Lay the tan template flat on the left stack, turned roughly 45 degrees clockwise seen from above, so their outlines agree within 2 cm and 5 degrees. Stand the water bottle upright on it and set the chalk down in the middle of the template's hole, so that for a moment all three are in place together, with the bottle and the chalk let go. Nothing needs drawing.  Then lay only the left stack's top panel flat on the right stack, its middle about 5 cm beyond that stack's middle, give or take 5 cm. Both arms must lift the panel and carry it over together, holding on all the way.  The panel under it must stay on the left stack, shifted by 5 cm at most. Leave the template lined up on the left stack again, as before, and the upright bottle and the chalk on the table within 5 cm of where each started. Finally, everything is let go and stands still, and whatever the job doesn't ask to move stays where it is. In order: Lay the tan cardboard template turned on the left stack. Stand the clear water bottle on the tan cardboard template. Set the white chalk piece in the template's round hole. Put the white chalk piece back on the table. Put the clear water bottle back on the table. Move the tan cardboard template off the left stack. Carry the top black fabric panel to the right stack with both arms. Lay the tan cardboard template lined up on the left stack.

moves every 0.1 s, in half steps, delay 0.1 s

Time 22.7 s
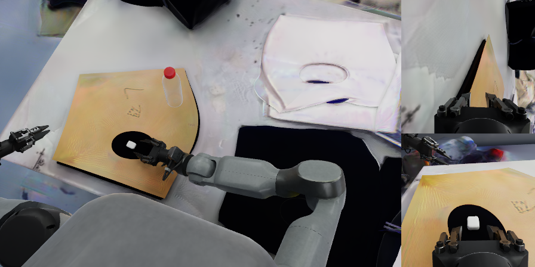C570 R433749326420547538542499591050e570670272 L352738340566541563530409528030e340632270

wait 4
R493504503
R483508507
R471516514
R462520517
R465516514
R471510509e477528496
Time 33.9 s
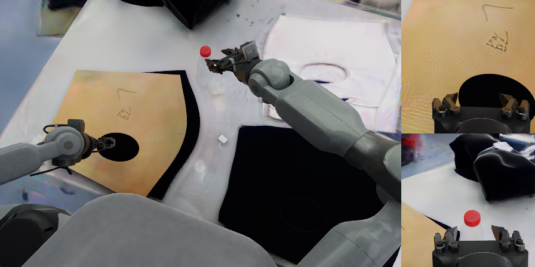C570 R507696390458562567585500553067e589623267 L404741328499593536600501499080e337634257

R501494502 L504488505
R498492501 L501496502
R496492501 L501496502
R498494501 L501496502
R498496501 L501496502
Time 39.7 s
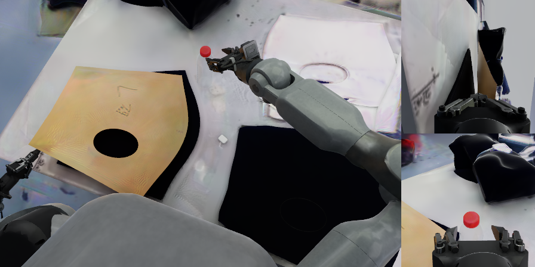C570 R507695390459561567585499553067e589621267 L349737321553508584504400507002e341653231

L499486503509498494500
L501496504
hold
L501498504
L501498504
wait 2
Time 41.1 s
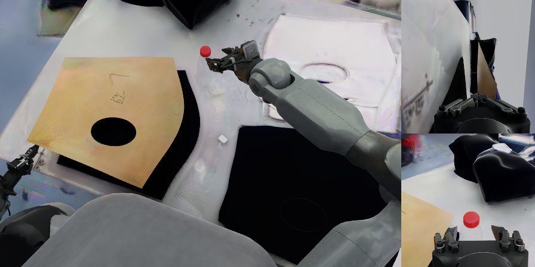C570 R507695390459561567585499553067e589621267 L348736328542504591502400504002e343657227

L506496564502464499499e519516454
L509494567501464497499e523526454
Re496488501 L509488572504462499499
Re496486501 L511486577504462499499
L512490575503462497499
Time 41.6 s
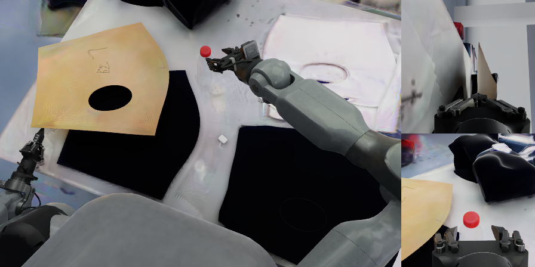C570 R507695391459561567585499553067e589620267 L348737345508505600501400505002e349664219

L510490575504462499499
L510492575502462499499e548580496
L513500570498462501499e553584503
L509500567499462503499
L512502564497464503499
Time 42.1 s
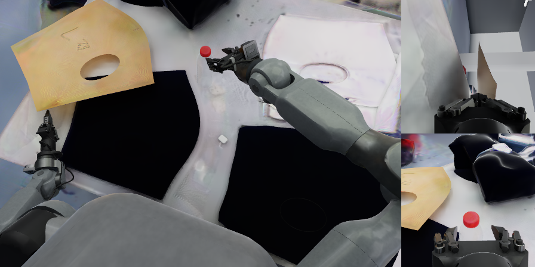C570 R507695391459561567585499553067e588619267 L348738362471506596501400507002e359680220

L513508560495466504499
L511506560493474505499
L508506564493482505499e540554553
L503504551495492504499e535540536
L495508532494498502499
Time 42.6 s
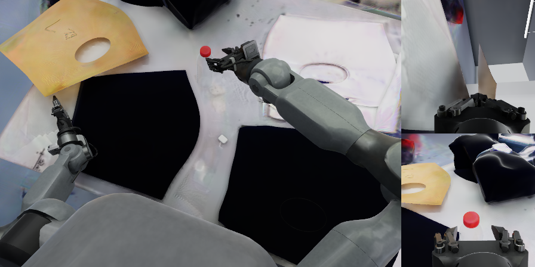C570 R507695390459561567585499553067e588619267 L350740377452510587503401512002e367694231

L491504516497500503514
L496500506499500503510e516514498
R499508486498504501487 L502510499491498495516e517512489
R495514472496508501487e506494493 L497514499486496486509
R493528445493514503491e513500484 L497520503481498479513
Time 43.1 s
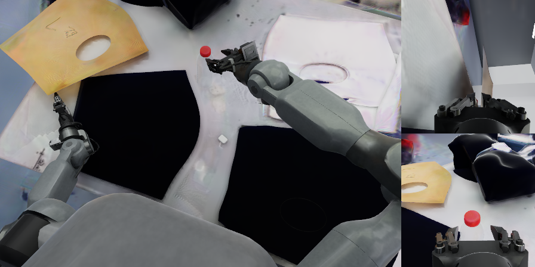C570 R506696388460562567586501551057e589620267 L350742379452518586498402519018e370697233

R492538426490520502500 L496540500475498475509
R486544411488522503500 L496542500479498478508e509508501
R481546407488520503500 L498538501482500481500e519516499
R481546407488520503500 L501522487491498488500
R482548406488522503500 L506502476
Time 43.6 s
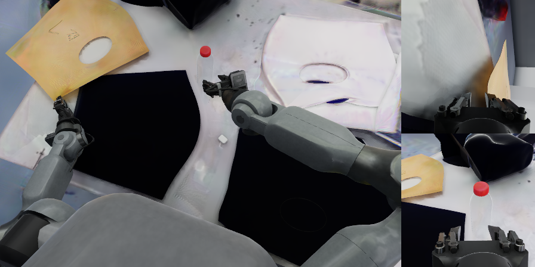C570 R503706368473568569595506532055e591623264 L350752379456541580480409535029e370696231

R481552409487522505500 L520480458
R478558410487522505500 L526456447e515496438
R477570425488522503500 L527438459493514509524e491474443
R471584436486518503500 L521436472487528516524
R471596458486518503500 L511448489482540526517
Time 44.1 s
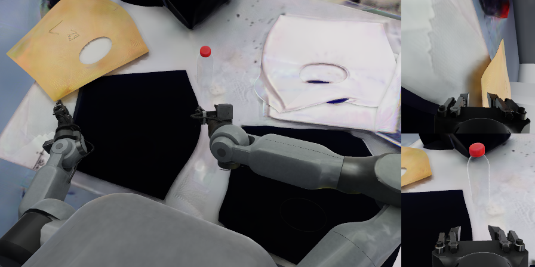C570 R499721349485573566599511510055e588632268 L356742369462543582489410542049e367690223

R473602474488518503500 L510478494478546530505e428420496
R476604488489516500500 L507492495476546533500e434420507
R478602494489514500500 L503492497476546533500
R481578497494510500500e465560516 L506490498474548532500
R488556496496508500500e477548507 L503490497474548532500
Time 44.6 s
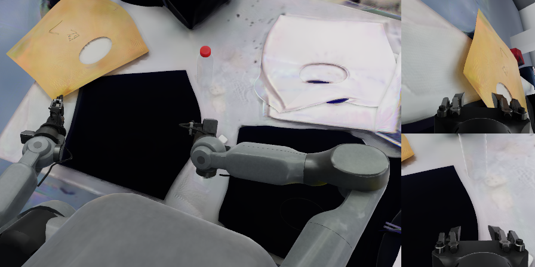C570 R494743346493578562599513496055e579645275 L360738369486554583534424555053e350669225

R495530498 L503494497476548533500
R498510501 L500500494476546533500e466432535
L499508492475546534500e474440538
R503500503 L497512493476546533500
R505502502 L497514493476546531500
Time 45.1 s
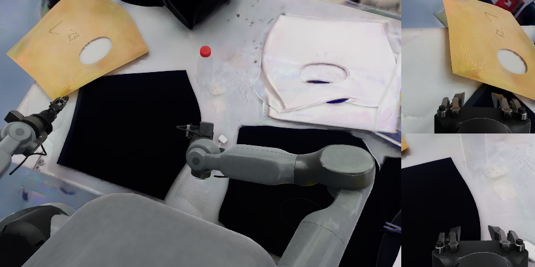C570 R493747346493579561599513494055e577649276 L363739367503569572575451544053e340651235

R505502502 L496514491476546531500
L498510494476548533500
L499514492476548533500
L500512494478546530500
L500514494478546530500
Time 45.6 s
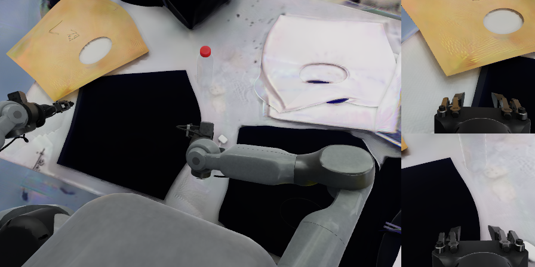C570 R493747346494579561599513494055e577650276 L364742364509585551598482512053e337640250

L499510496480538525500e501462564
L499508496485530521500e505468556
L495508498489522515500
L497508497491516510500
L496504500496508506500
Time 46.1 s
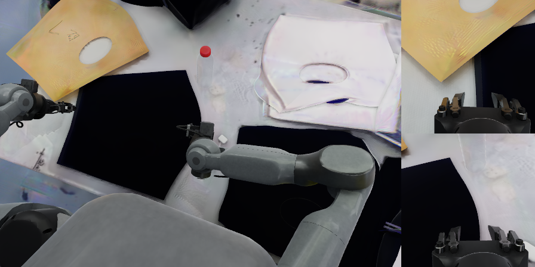C570 R493747346494579561599513493055e577650276 L365744364506593537599499487053e338634261

hold
L496500500
L496500500
hold
hold
hold
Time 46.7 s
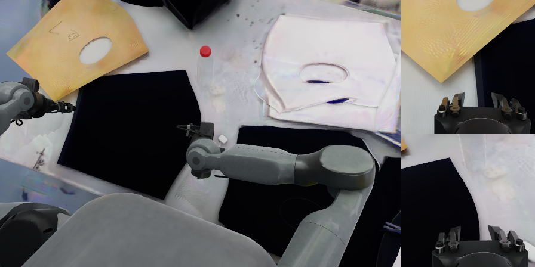C570 R493747346494579561599513493055e577650276 L365744364506593537599500486053e338633263

hold
R501508508 L501512504
R502518516 L504522509
R501528523 L506536510
R498536527 L507542512
R499532524 L504538509498498501500
R498524518 L502528506
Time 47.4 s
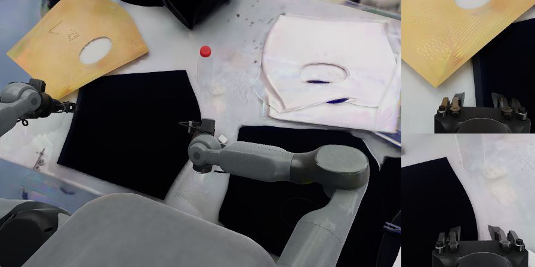C570 R495753352494579561599513493055e575652276 L367752367506593537599499486053e340632270

R497512508500496500460 L498516501501498502460
R496506500500496500460 L497506499501500502460
R495502498500498500460e502510495 L499504496498500501460
R496500500501500502476e504510494 L501502497498500501476
R499500498499502503490 L499502498500500500490
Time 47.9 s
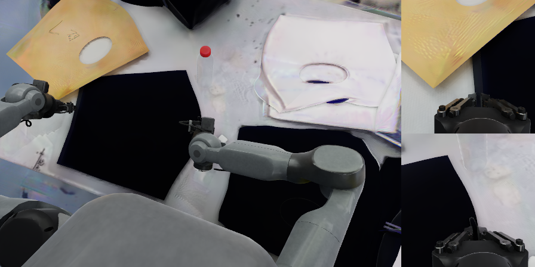C570 R494755353493579561599513495010e574654277 L367753368505593537599500487009e341632272

R502500499498500501491 L499502498500500500492
R500498500500500500491 L499502498500500500492
R501498502500500500491 L499500498500500500492
hold
hold
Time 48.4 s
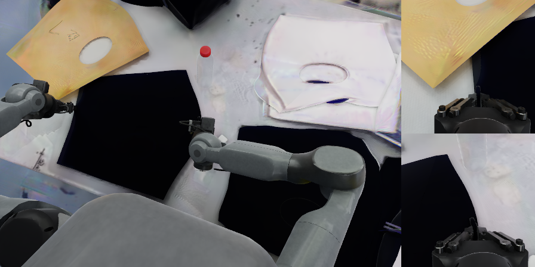C570 R494755353493579561599513495010e575654276 L367753367505593537599500487009e341632272

hold
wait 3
R508496488 L508502486
R518492474 L518502474
R527468455 L537484453
R532450440 L553468438499500496492
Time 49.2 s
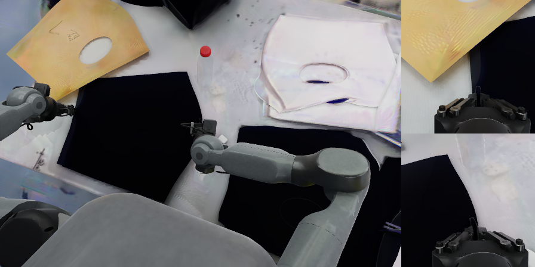C570 R497752348493579560599513495010e578652274 L369753362504593537599501487009e339632266

R516416457510500505491 L560422455504500488492
R497392475516500507491 L559386475508502482492
R488378492519500505491 L542368497515502483492
R489372504525498503491 L526368505518502486492
R492370507529498502491 L514368508522504491492
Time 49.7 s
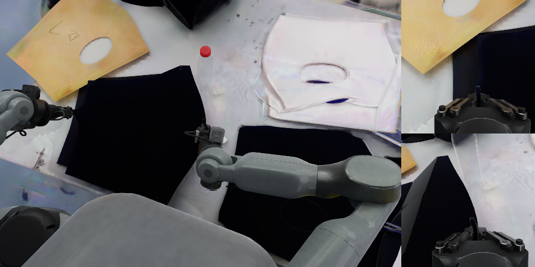C570 R498727342491570571598517496010e587643268 L378727355514589544599490487009e337630246

R495370509529498502491 L513366510527504492492
R495366509530498501491 L513364510527502492492
R498360512532498500491 L513360512526502490492
R501364513529496502491 L519362516525504488492
R507366517529498502491 L519368521523506489492
